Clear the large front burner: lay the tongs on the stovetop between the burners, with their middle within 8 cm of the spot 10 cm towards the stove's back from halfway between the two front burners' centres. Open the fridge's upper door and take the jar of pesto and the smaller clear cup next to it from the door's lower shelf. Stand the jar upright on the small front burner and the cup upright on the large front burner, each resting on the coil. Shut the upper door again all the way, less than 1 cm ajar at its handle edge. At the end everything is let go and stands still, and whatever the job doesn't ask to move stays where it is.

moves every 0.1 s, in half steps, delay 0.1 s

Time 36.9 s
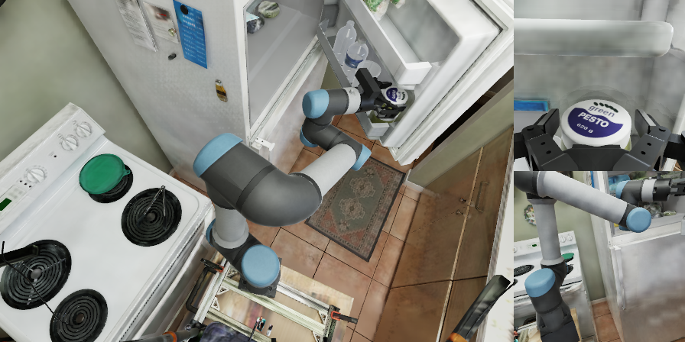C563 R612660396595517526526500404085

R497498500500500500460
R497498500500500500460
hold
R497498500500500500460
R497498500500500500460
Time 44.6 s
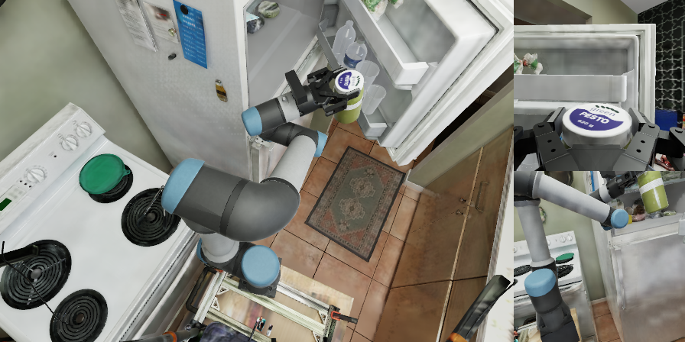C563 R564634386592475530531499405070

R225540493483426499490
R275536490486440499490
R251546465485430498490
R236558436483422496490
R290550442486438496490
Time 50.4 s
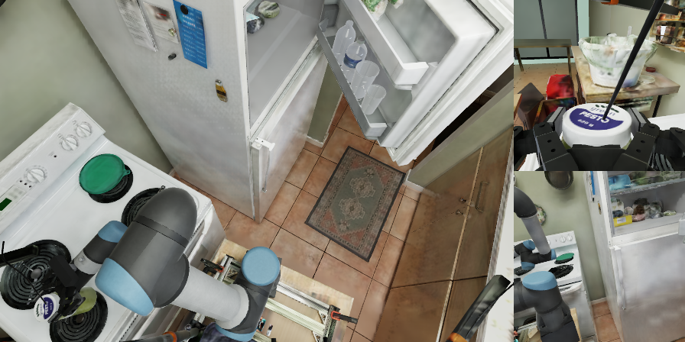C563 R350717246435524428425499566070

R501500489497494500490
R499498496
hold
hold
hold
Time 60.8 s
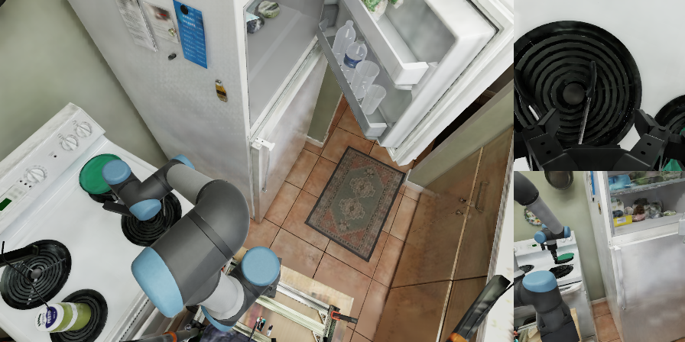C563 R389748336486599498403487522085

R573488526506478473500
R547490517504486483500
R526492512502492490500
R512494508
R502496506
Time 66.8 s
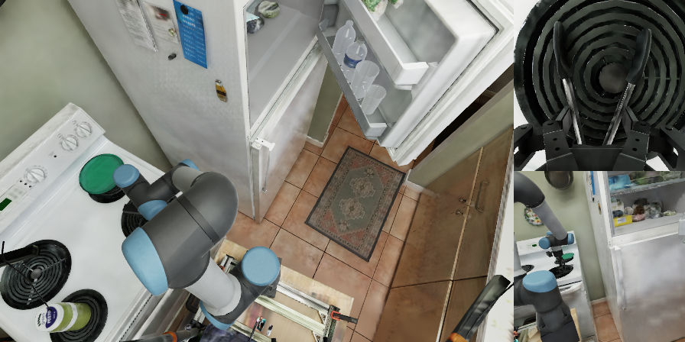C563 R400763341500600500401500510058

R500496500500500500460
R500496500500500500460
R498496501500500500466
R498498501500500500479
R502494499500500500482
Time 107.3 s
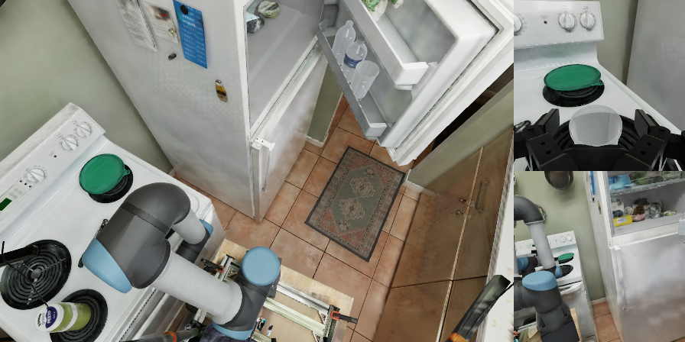C563 R392738332446532578582499557085

R506468492
R503478495
R502486496
R502490499
R502492499
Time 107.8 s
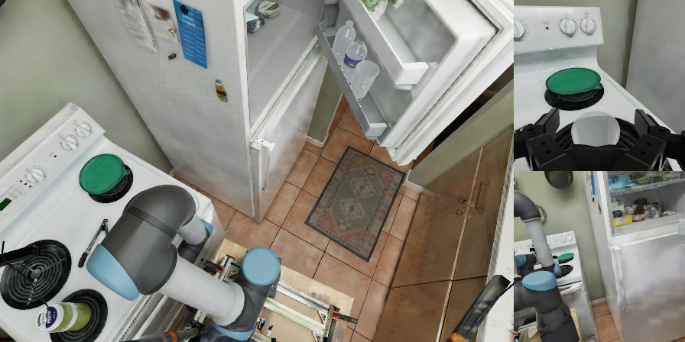C563 R393734331446532578582499557085

R502494499
R502496499
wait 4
R504494510501502502500
R519480537504510502500
R546458577507522502500
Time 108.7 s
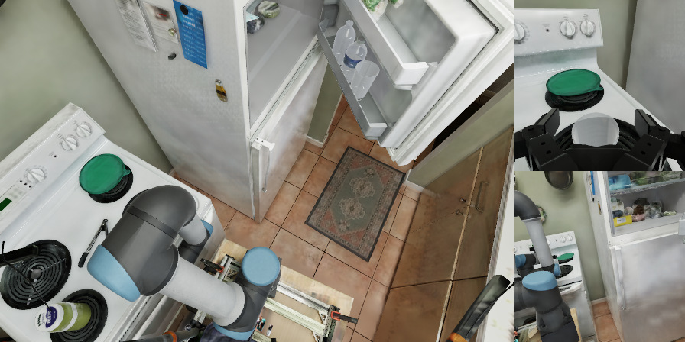C563 R393733331446531579583500556085

R583432624511536504500
R627404666514552504500
R676380697518566505500
R651400660514554504500
R689386667515564502500
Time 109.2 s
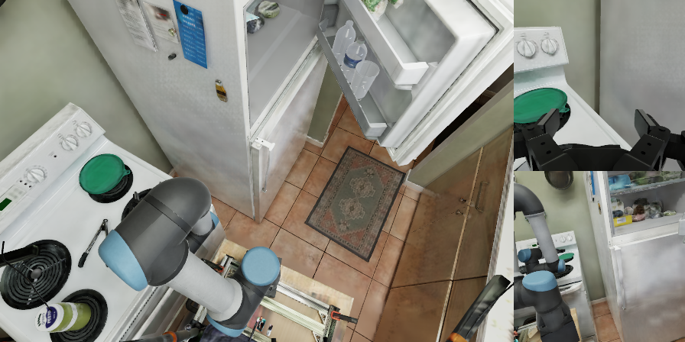C563 R407722350463525589592499539085

R645418617511546501500
R694398627516560500500
R747378629518572500500
R709400601516560500500
R756384592517572498500
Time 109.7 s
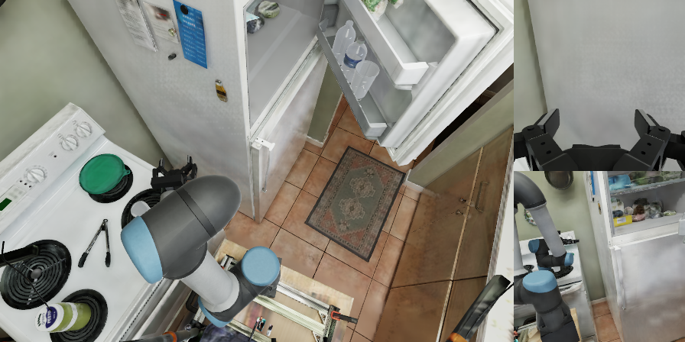C563 R434706371492517598600499509085

R693414559513554499500
R739400545516566497500
R776386524517576495500
R727408513514562495500
R752400487514570495500
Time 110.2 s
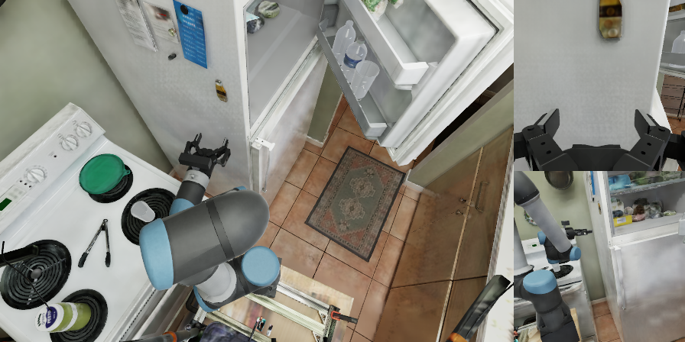C563 R470690381525508596597499475085

R758398460515574492500
R702422461512560495500
R705420440510562494500
R692426425510562494500
R681428415510560494500
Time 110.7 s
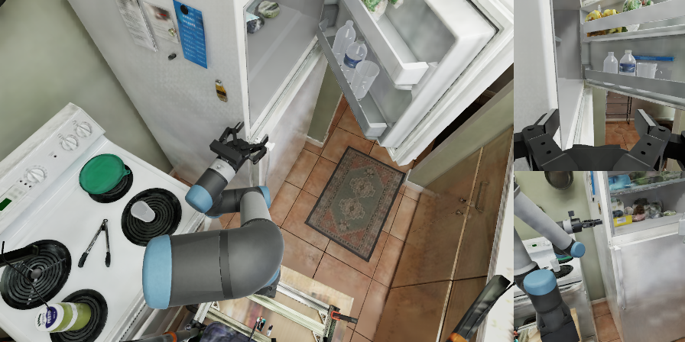C563 R504675377557500582582500443085

R657438415509554495500
R618454431506542495500
R577470451503528497500
R544484472500516497500
R522494486499508498500
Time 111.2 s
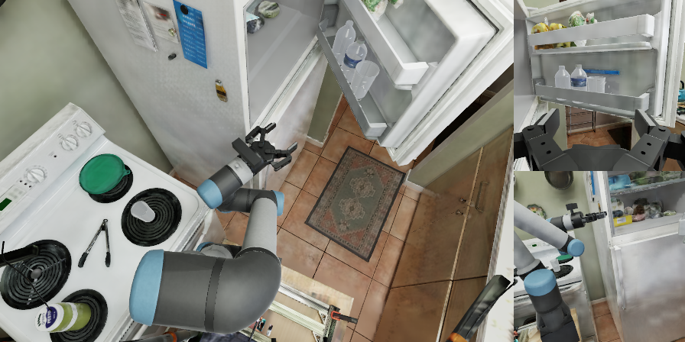C563 R525667366575495566566502425085

R510498494
R506502498
R503502500
hold
hold
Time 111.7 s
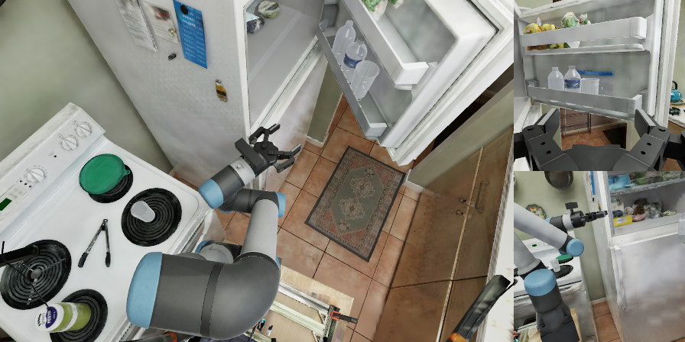C563 R527666364577495564564501423085

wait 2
R504502505
R512504514493500498500
R525508529483502496500
R542516545472502493500
R564522561461502492500
R589532574450500491500
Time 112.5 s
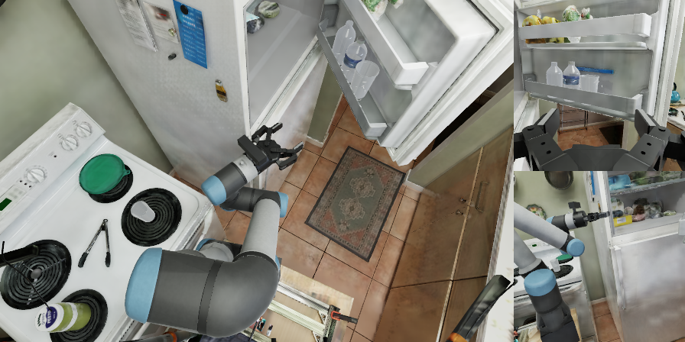C563 R530667367577498563563495423085

R612544580439498495500
R638558578432498498500
R660570570426496504500
R679582553424494511500
R693592532425490518500
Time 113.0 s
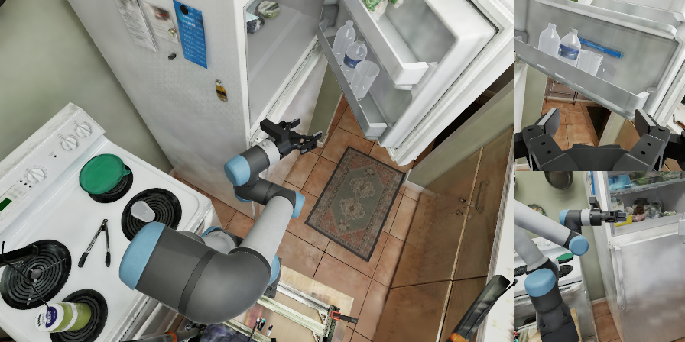C563 R548675379577517562563469429085

R702598506430488527500
R704598478437486534500
R700594449448484541500
R691584423459484547500
R677570401473484551500
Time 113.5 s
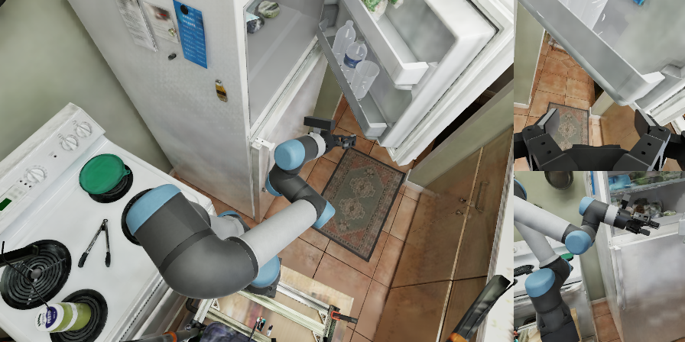C563 R577691379569549554573455448085

R660552386487486552500
R644532373501488550500
R629510368514492546500
R615488364524494540500
R602470365532498533500
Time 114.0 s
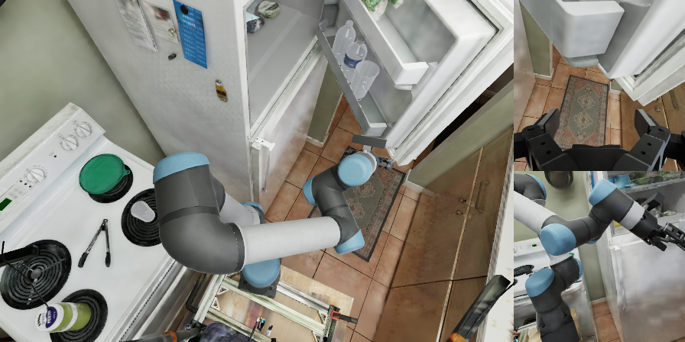C563 R601700363548569554586473457085

R591456370535502525500
R580446376537504518500
R570442386537508512500
R559442400534508508500
R547448417530508503500
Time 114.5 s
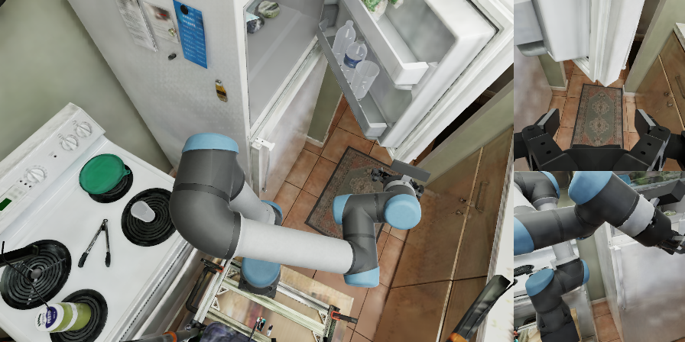C563 R615695344539565566588494454085

R534458438521506500500
R521470460513504499500
R514478477507502499500
R508486488
R506490495
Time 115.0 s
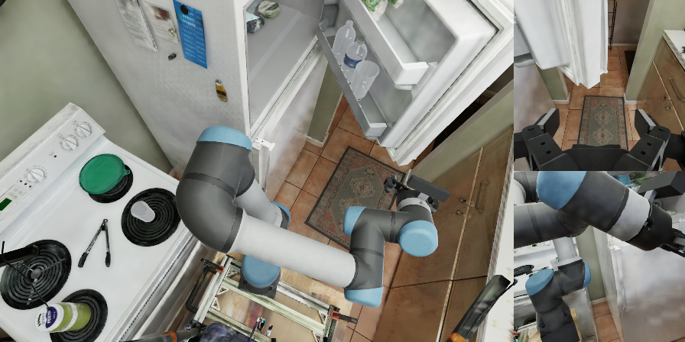C563 R619690335540558571587500451085

R503492497
R502492499
R502494499
R500496500
hold
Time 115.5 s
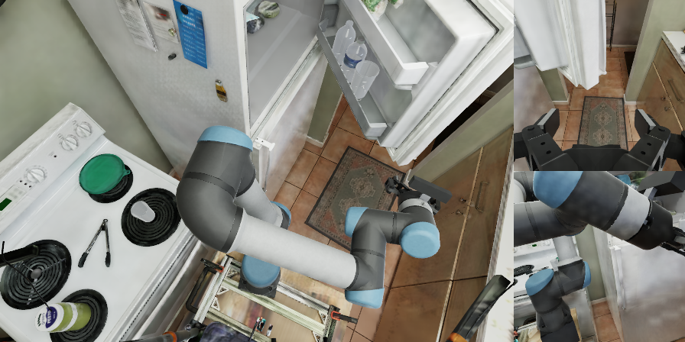C563 R620689334540558571587500451085

hold
hold
hold
R508502506500490500463
R516504512497480500463
R526508520497470500463
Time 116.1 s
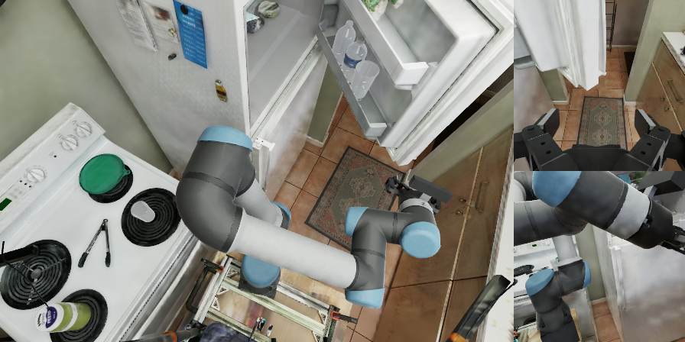C563 R620689334540557572587500452085

R532510525497462500490
R534510526497460500476
R537512526496458501490
R537512526496456501500
R535512525497456503500
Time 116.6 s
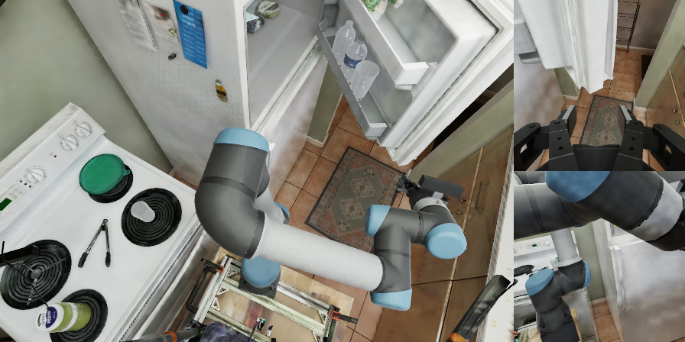C563 R624690338526559576595498468048

R537512526497456503500
R537512526497454503500
R534512526496456501500
R535514528496454501500
R537514526496454501500
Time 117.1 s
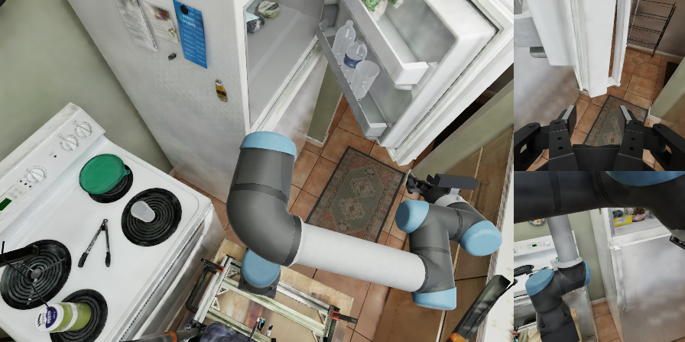C563 R630691341508560579600499491048

R535514525496456501500
R535514525496456501500
R535514525496454501500
R534514526496456501500
R534514526496456501500
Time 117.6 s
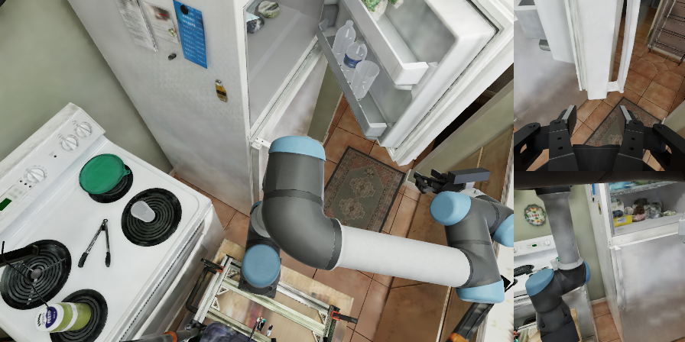C563 R635692345490562577599498514048

R535516528496456501500
R535516528496456501500
R527514522497466503500
R525514523497468503500
R525514526496468501500
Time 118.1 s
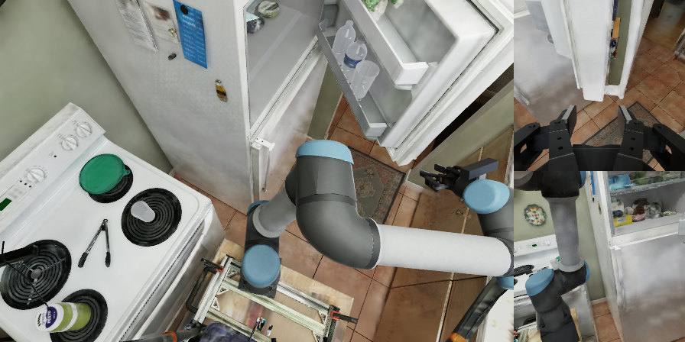C563 R641693349474564572594499535048

R526516530497466500500
R524514527497468500500
R525516529497468500500
R524516530497468500500
R526518533496466498500
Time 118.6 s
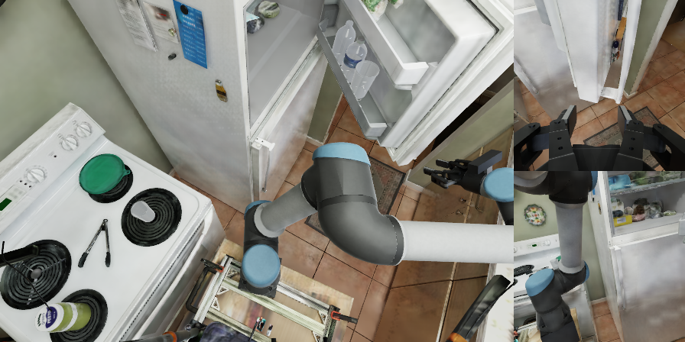C563 R644694352464565567587499549048

R526518533496468498500
R525518534496466498500
R526518536496466498500
R526518536497466500500
R526518536497468500500
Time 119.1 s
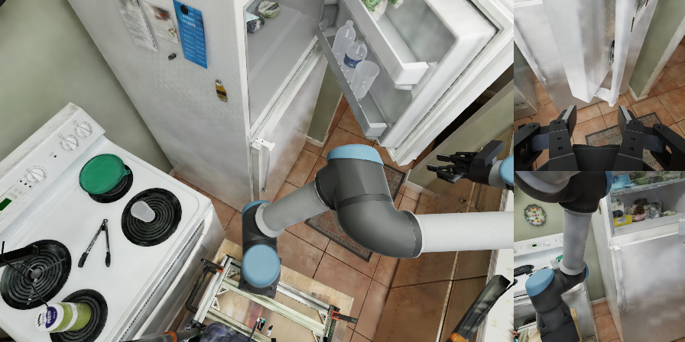C563 R648696358453567557577499564048

R525518537497466500500
R523518538496464498500
R522518540496462498500
R516518534496466498500
R508518536497466500500
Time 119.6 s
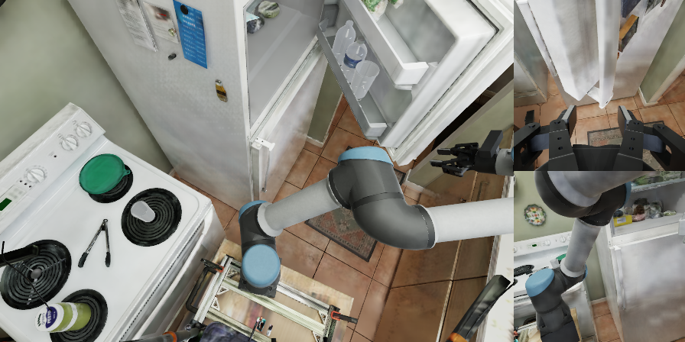C563 R652697363445569547564499577048

R498518537497466500500
R492518539497464500500
R491518535497468500500
R487518533497470500500
R484516530497472500500
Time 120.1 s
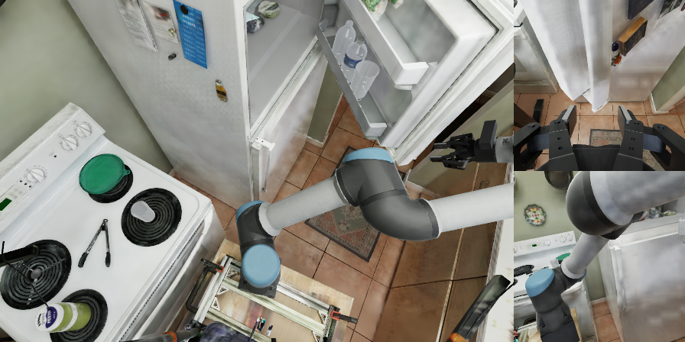C563 R652698368438570536550500587048

R481516527499474498500
R480514526500476500500
R483514523500478500500
R482512519498480501500
R482512513498482501500
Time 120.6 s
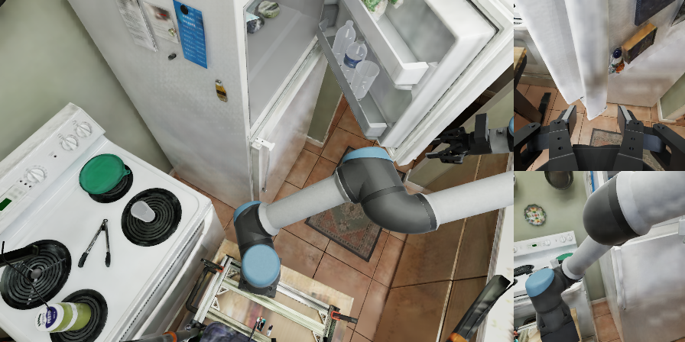C563 R650699372435571528539499592048

R482510510498484501500
R485510508498488501500
R486510505498488501500
R486510505498490501500
R486510505498490501500
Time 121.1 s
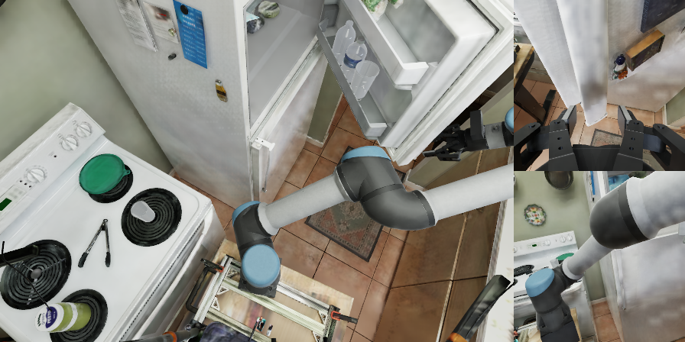C563 R648700374433571522531500595048

R486508505498490501500
R487508503498490501500
R487508503500492503500
R489508502501492502500
R489508502501492502500
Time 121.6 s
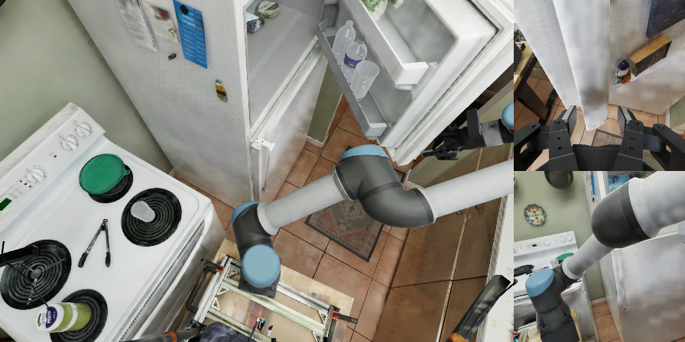C563 R646700374433571519527500596048

R490508504500492500500
R489506502498494501500
R491502502
R491502502498494501500
R491500502
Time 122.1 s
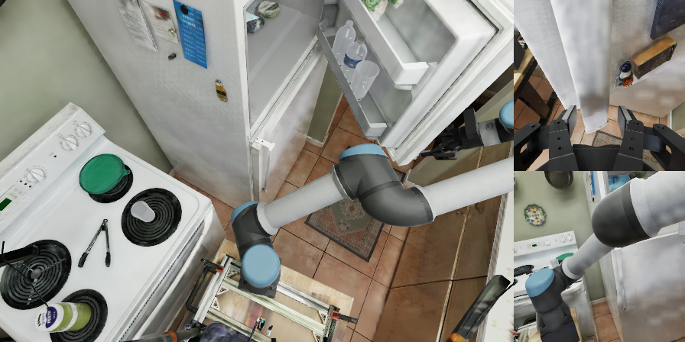C563 R644701375432571517524500597048

R491502502500494500500
R491504502500494500500
R491506502500494500500
R490504501500494500500
R490502501500494500500
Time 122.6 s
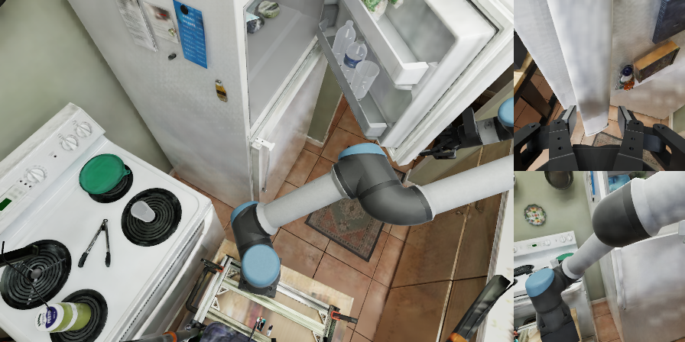C563 R643700375432571515521500598048

R493502501
R494502500
R496502501
hold
hold
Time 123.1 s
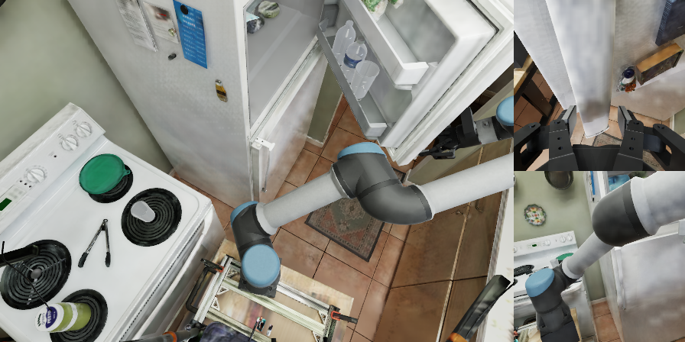C563 R643701375431571514520500598048

hold
hold
hold
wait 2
R500498500500500500477
R500498500500500500477
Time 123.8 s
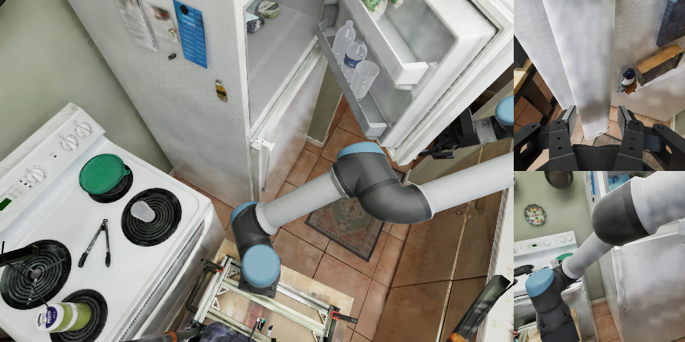C563 R642701375431571513519500598048

R500498500500500500477
hold
R500500500500500500490
R500500497500500500495
R489500494500502500495
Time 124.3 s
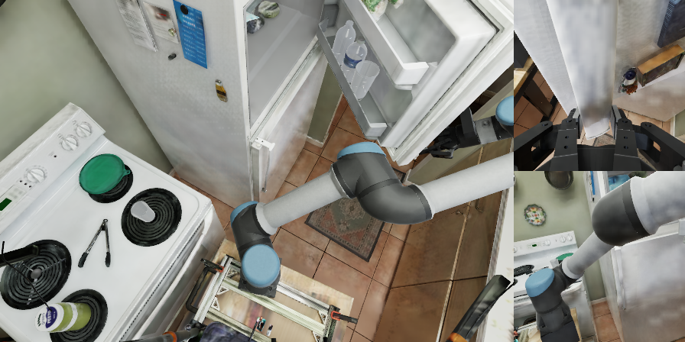C563 R642701375431571513519500598030

R478500490500504500495
R465500488500506500490
R468500488
R464500489498506501490
R463500488498506501490
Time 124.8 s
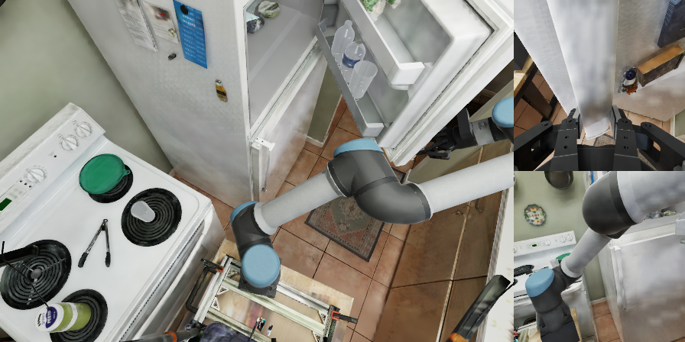C563 R639701374432571514521500598030

R457500487498506501490
R454500487500508500490
R451500487500508500490
R451500487500508500490
R451500487500508500490
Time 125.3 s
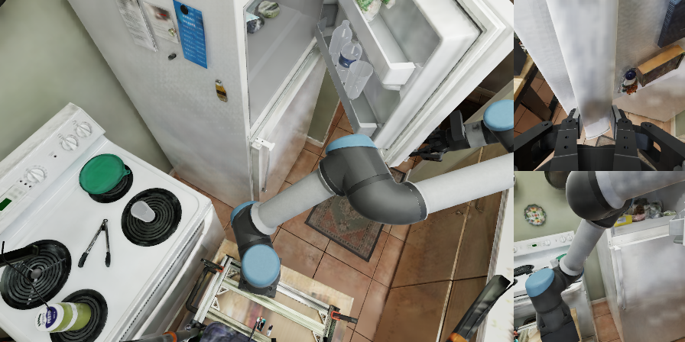C563 R634701373432571516523500597030

R451500487500508500490
R453500488501508502490
R451500490501508502490
R451500490501508502490
R451500490500508500490
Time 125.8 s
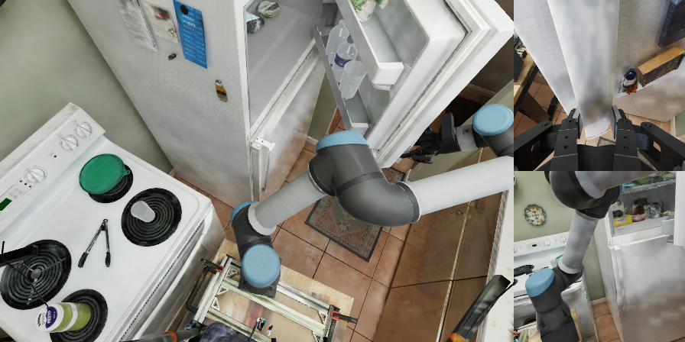C563 R627701371433571519527500596030

R451500490498508501490
R451500490498508501490
R455500491498506501490
R455500491500506500490
R454500493500506500490
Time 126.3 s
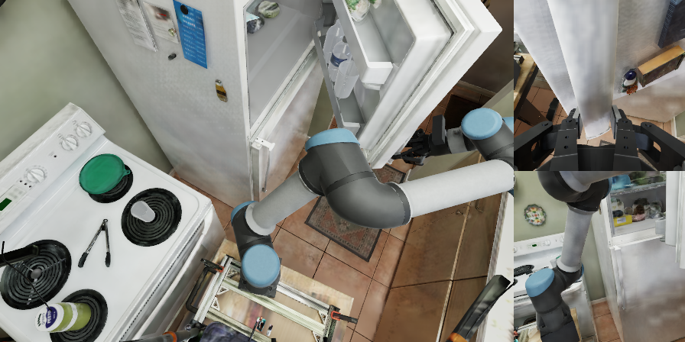C563 R619701370433571522531500595030

R452500491500508500490
R451500493500508500490
R450500491500508500490
R449500494500508500490
R449500494500508500490
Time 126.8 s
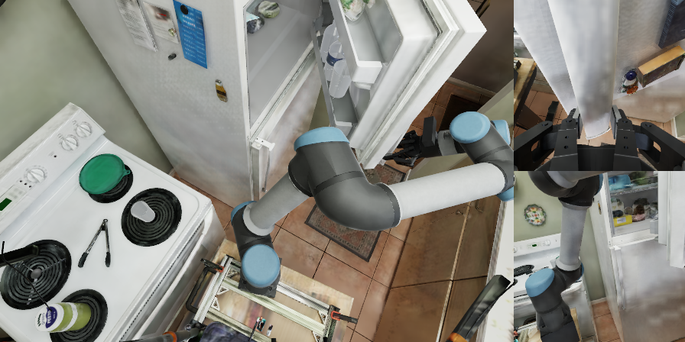C563 R612701369434571524534500594030

R455500494500506500490
R455500494498506501490
R455500494498506501490
R452500494498508501490
R451500495500508500490
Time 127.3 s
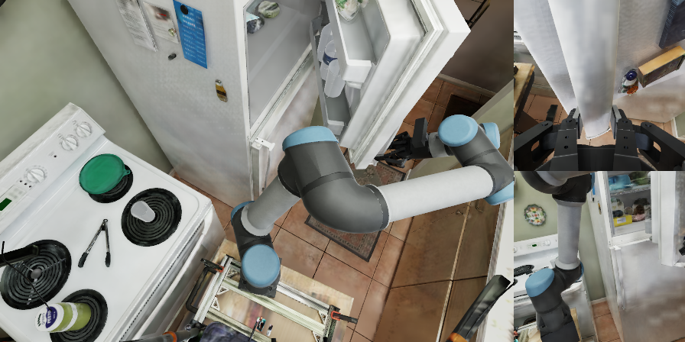C563 R605701369435571526537500593030

R448500495500508500490
R448500495500508500490
R448500495500508500490
R454500496498506501490
R455500497498506501490
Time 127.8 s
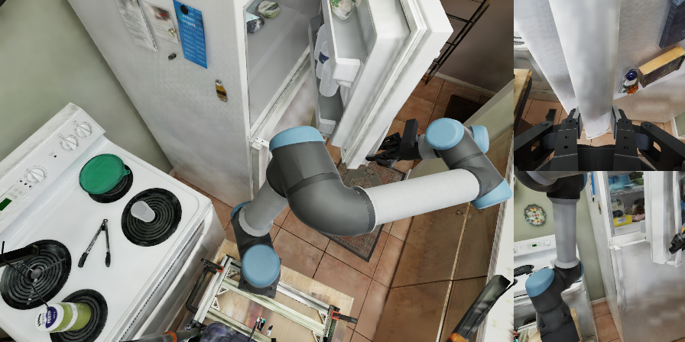C563 R598701368436571529541500591030

R453500498498506501490
R451500498500508500490
R449500500500508500490
R449500500500508500490
R449500500500508500490
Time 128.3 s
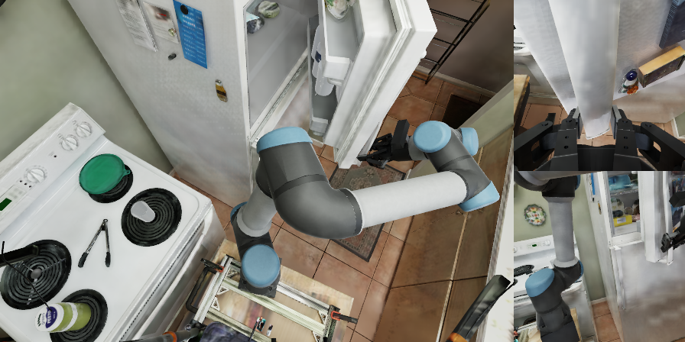C563 R591701368437571531544500590030

R449500500498508501490
R453500498498506501490
R453500501498506501490
R453500501500506500490
R450500501500506500490
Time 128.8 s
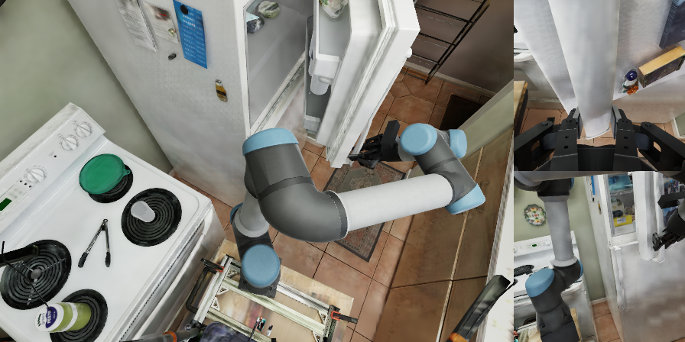C563 R584701369438571533547500588030

R449500502500508500490
R449500502500508500490
R447500504500508500490
R447500504498508501490
R454500503498506501490
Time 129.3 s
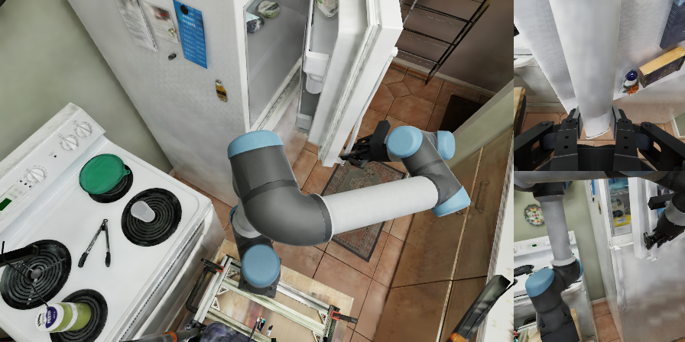C563 R577701369440571536551500586030

R454500503500506503490
R453500504501506502490
R451500505501506502490
R449500505500506500490
R449500505500508500490
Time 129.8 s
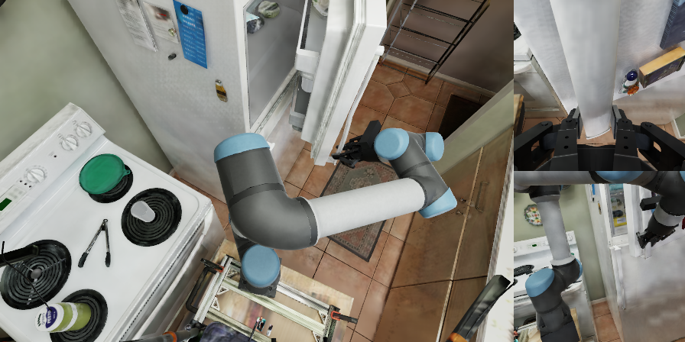C563 R570701370440571538553500585030

R447500506500508500490
R447500506498508501490
R454500506498506501490
R454500506498506501490
R453500507500506500490
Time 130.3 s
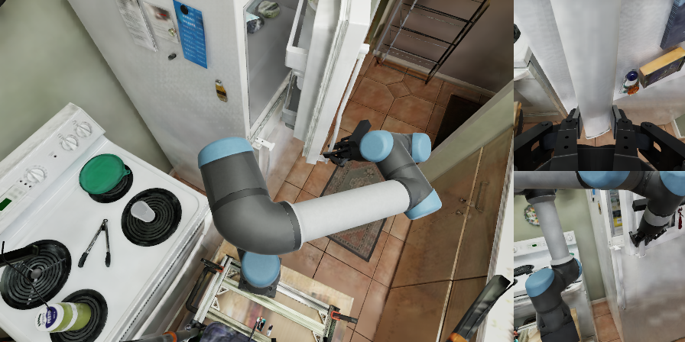C563 R563701371442571540557500582030

R451500508500508500490
R450500509500508500490
R450500509500508500490
R450500509498508501490
R450500509498508501490
